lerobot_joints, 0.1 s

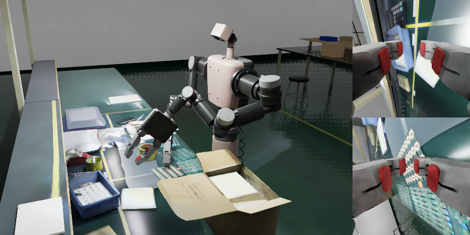R joints -79 107 -156 89 1 -59 -89, 426 135 27, 32 70 -64, -26 -58 -77, 29. L joints 10 86 146 82 147 100 35, 628 224 141, 69 -1 -73, -73 2 -69, 50. Camera 908 1615 865, -32 -88 -34, -94 34 0
{"right_j1.pos": -78.6, "right_j2.pos": 107.4, "right_j3.pos": -155.7, "right_j4.pos": 88.6, "right_j5.pos": 1.3, "right_j6.pos": -58.8, "right_j7.pos": -89.1, "right_grip.pos": 27, "left_j1.pos": 9.9, "left_j2.pos": 85.7, "left_j3.pos": 145.5, "left_j4.pos": 82.1, "left_j5.pos": 147.0, "left_j6.pos": 99.9, "left_j7.pos": 34.6, "left_grip.pos": 47}

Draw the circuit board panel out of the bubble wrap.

{"right_j1.pos": -78.2, "right_j2.pos": 107.6, "right_j3.pos": -155.7, "right_j4.pos": 90.5, "right_j5.pos": 1.3, "right_j6.pos": -61.1, "right_j7.pos": -88.5, "right_grip.pos": 30, "left_j1.pos": 11.5, "left_j2.pos": 80.5, "left_j3.pos": 143.4, "left_j4.pos": 86.8, "left_j5.pos": 146.1, "left_j6.pos": 100.3, "left_j7.pos": 36.8, "left_grip.pos": 47}
